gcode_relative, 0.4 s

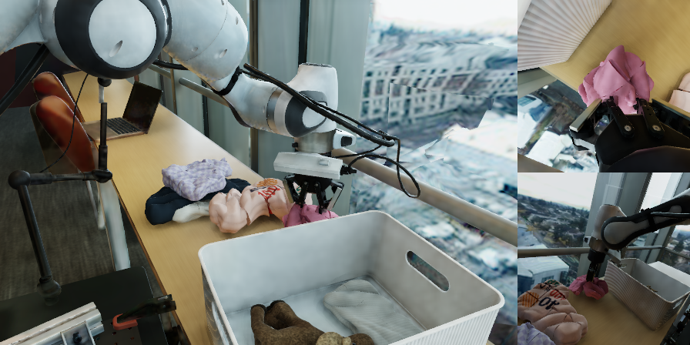R 711 259 85, 3 1 -100, -71 70 -1, 40. Camera 295 -420 527, 35 85 -39, 92 -38 0

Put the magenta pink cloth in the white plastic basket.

G91 G1 X-0.2 Y0.2 Z79.1 A-0.2 B0.1 C-0.2 S0.3
